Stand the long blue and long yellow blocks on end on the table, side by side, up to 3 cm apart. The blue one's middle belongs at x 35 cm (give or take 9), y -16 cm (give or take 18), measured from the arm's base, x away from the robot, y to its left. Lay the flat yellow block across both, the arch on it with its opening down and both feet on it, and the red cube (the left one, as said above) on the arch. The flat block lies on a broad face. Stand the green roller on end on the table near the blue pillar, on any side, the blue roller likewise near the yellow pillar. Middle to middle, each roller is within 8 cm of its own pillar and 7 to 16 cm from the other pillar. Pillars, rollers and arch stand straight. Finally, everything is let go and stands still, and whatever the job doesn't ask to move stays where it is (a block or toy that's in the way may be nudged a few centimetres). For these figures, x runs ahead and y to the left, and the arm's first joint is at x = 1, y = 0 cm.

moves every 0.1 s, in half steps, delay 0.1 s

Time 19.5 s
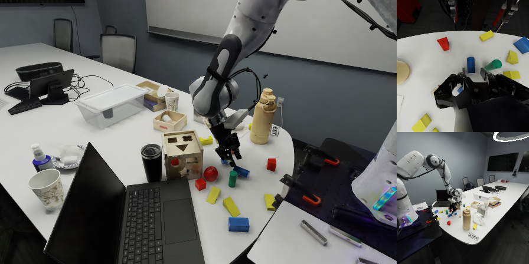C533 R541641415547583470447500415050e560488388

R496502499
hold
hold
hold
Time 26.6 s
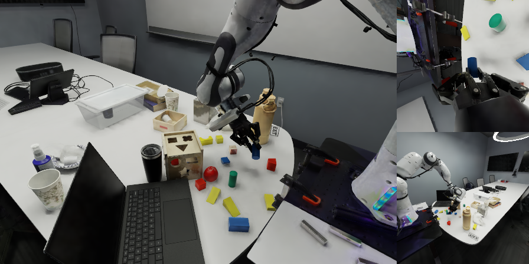C533 R560629420558570458452571551030e554489379

R517506509547562452490
R517506509547562452490
R517508509547560452490
R517510509548560450490
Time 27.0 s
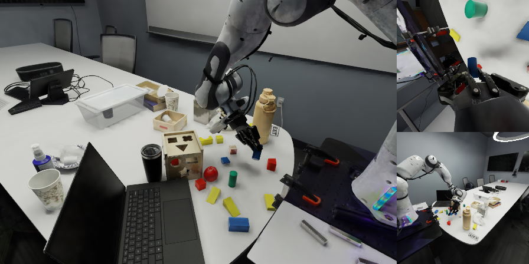C533 R563630421560566455483565574030e551495378

R514512511548560450490
R514514511548558450490
R514518513550558448490
R512520510550556448490
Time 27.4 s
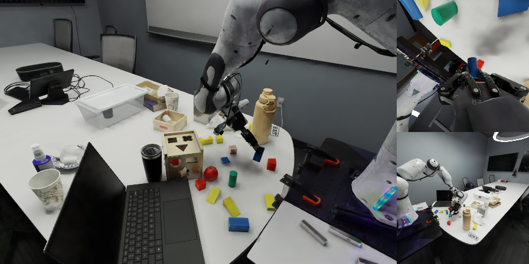C533 R565634422562562452525543587030e548504378

R510524510548554450490
R508526510545548453490
R506526509540544456490
R504526509535536464490
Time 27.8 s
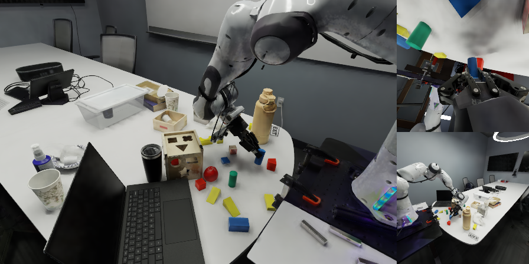C533 R566638422564558450550519585030e546511377

R503524509530530467490
R501514508522520478490
R499504508513512486490
R499494508507508493490
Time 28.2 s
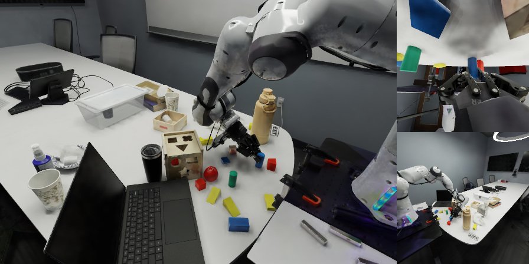C533 R567643423565556449560503580030e545517378

R497488508505506497490
R497486506505506497490
R497486506504504499490
R497488504
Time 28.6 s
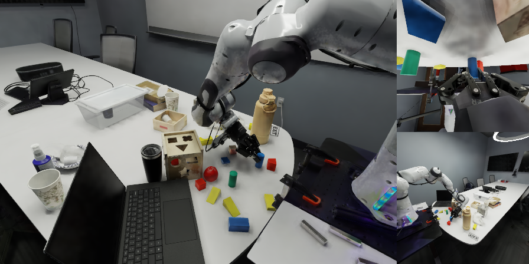C533 R567642424565556449562500579030e545518378

R498492500
R499494496
R501496496
R501498496
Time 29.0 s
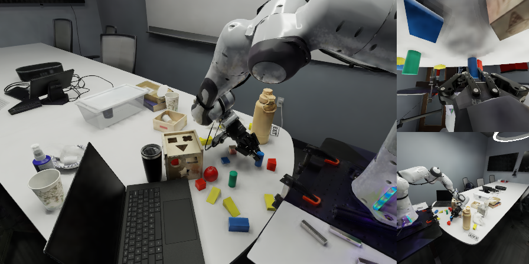C533 R566642424565556449562500579030e545518377

R503498496
R503498496
R503498496
R502498498
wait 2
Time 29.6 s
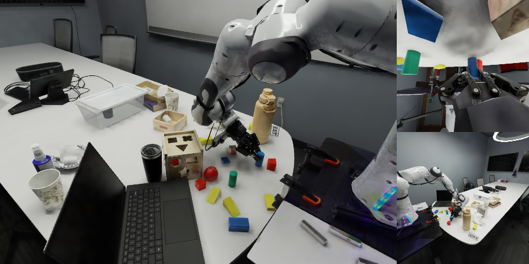C533 R567641424565556449562500579030e545518377

hold
hold
hold
hold
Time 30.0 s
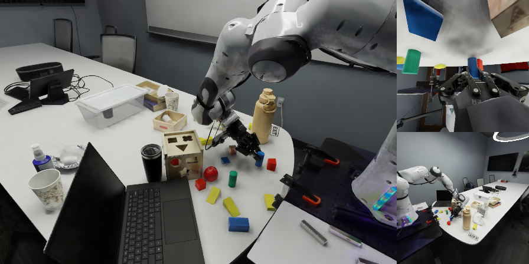C533 R567641424565556449562500578030e545518377

hold
R502508500
R502514500
R504518499
R502520500
R502524502e496526491
R501522504e496526491
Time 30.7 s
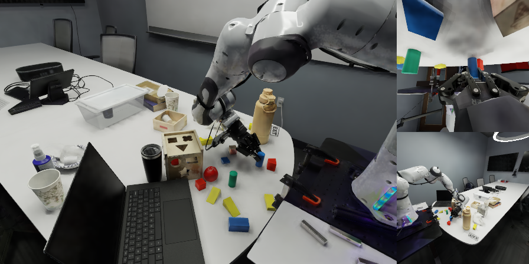C533 R566642422564556448563500578030e545518377

R503520507
R506516509
R508516510
R506514509
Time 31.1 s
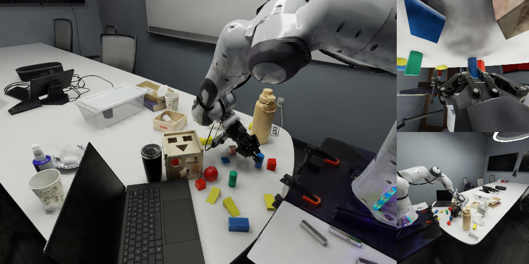C533 R567643422564557448564500577030e545519376

R504512509
R499508508
R497504508
R495502505
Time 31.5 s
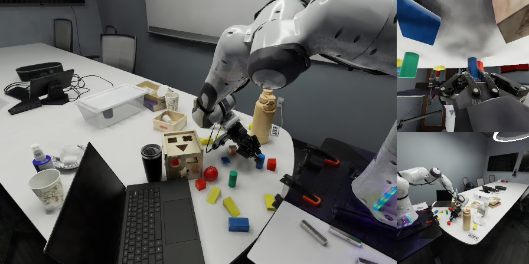C533 R568644423565556449562500579030e544521376

R497502504
hold
hold
hold
R498502500500502500521
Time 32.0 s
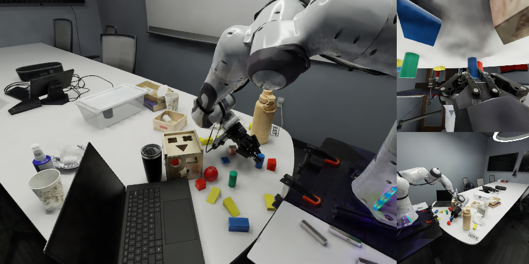C533 R567644423565556449562500579030e544521376

R498502500500502500521
R498502500500502500521
R500500500500502500514
R500498498500502500506
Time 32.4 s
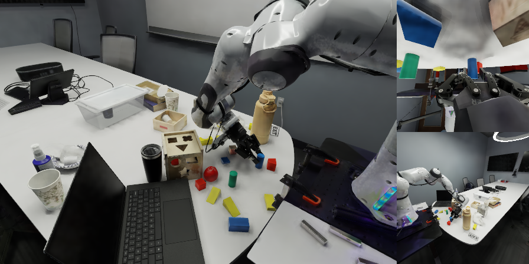C533 R567644424565557449561500579051e544521376

R499498496
R499496496
R499496496
R499496496
R499496496
R499496496
R499496496
R499478496
R499462496
R499440496
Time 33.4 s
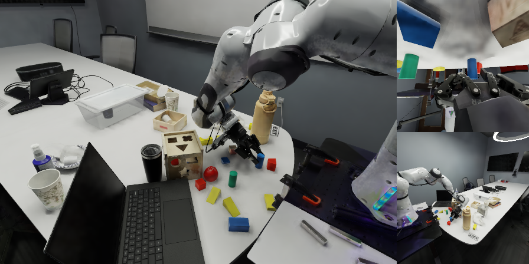C533 R567644424565557449562500579050e544520376

R503424496
R500408500500498500500
R497400504500494500500e493438462
R478402522499490504500e497450473
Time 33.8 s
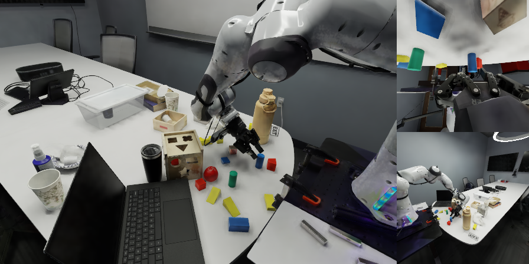C533 R565636425562559449564500577050e545515375

R458408541499486506500
R435420568499482506500
R419430591499480508500
R410444614499480508500
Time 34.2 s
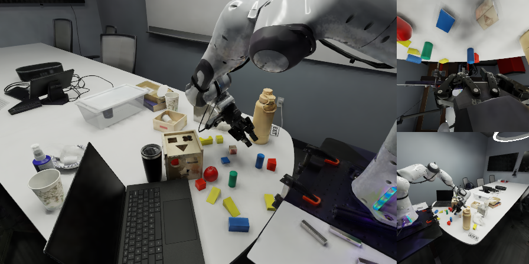C533 R553624434561564453559503581050e546511377

R411454630499480508500
R429470648501478508500
R443486658501476508500
R479504661503474507500
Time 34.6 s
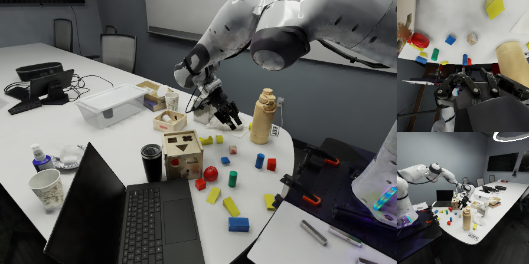C533 R541617455557571459554505584050e552516389

R505518662503472507500
R546530651503470507500
R573538637505470505500
R597544617505470505500
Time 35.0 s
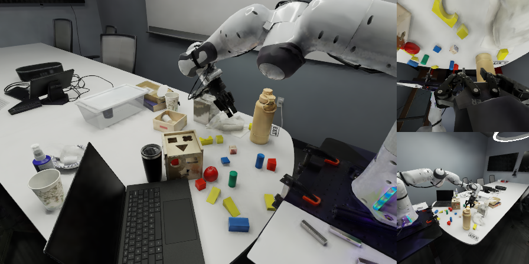C533 R546618476554576465548506588050e560524401

R605548606509472504500
R607548584508474501500
R608548566508476501500e500484502
R595546548506478499500e498484498
